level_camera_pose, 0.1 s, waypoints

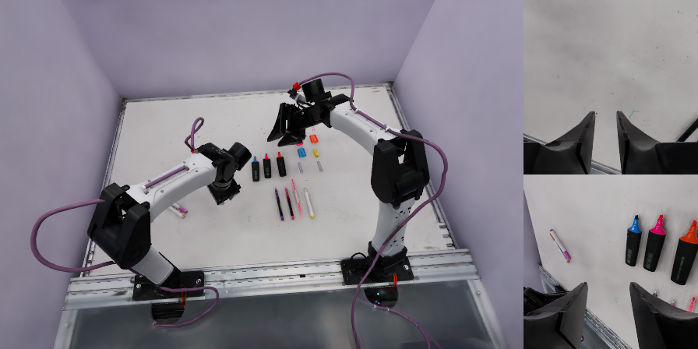R 31 738 538, -70 68 20, 71 70 11, 45. L -129 794 359, -21 95 24, 83 4 56, 22. Camera 889, -2 87 48, 100 2 0
R508685384430568520571570511045 L468699340479595524583504556022

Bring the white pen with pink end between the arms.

R506680385426564520567574512046 L461696340482595524583502556021
